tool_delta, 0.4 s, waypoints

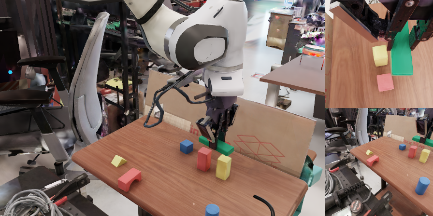R 138 420 627, 2 100 4, -71 5 -70, 28. Camera 546, 0 46 89, 100 0 0

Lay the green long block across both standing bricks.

R481470518497502483472
